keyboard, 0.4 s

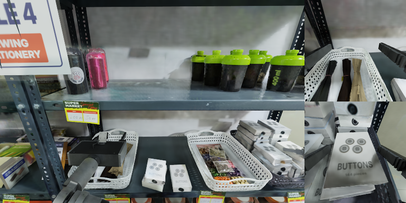R 650 404 488, -4 49 87, 100 0 5, 91. L -167 318 482, 4 14 99, 100 0 -4, 92. Base. Camera 516, 0 33 94, 100 1 0

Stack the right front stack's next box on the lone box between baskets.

R> a1 f5 w2
